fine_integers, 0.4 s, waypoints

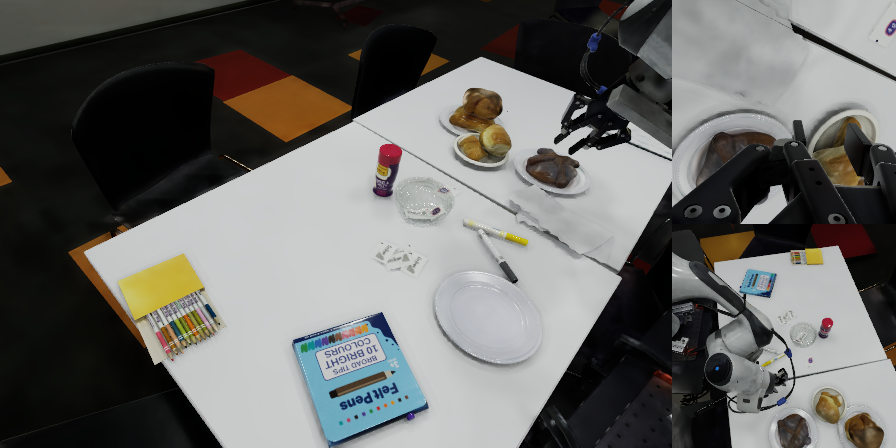R 515 -313 170, 38 10 -92, 78 50 38, 36. Camera 237 518 618, 54 -45 -71, -58 -81 7
51467,-31341,17042,13875,24598,4007,3607

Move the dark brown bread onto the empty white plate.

49153,-36681,17272,16579,22010,4400,3503
